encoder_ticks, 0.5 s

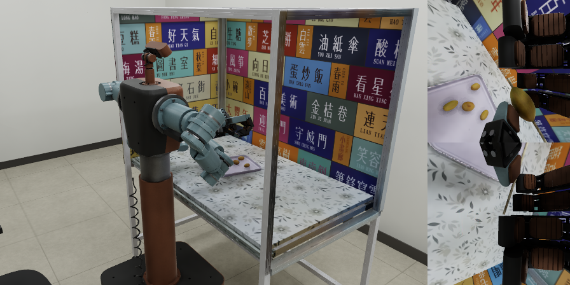R joints 133 -111 7 74 -51 -92 -118, 448 -83 227, 10 -21 -97, -88 44 -18, 4, tips -66 -82 97, -68 -96 101, -43 -100 95, -14 -81 62, 5 -92 52. L joints -89 -103 -75 85 -130 -33 -15, 500 74 201, 55 -1 -84, 81 -22 54, 14, tips -69 84 98, -71 111 106, -45 114 102, -12 83 62, 8 92 53. Camera -723 -1440 851, 56 76 -34, 81 -59 0
3564,787,2127,2892,1467,999,703,4,-66,-82,97,-68,-96,101,-43,-100,95,-14,-81,62,5,-92,52,1039,874,1198,3011,565,1667,1880,14,-69,84,98,-71,111,106,-45,114,102,-12,83,62,8,92,53

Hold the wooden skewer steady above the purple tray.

3564,787,2127,2892,1467,999,702,1,-66,-82,97,-68,-96,102,-44,-101,95,-14,-81,62,5,-92,53,1041,868,1203,3011,568,1671,1883,9,-69,83,98,-71,111,106,-45,114,102,-12,82,61,8,92,53
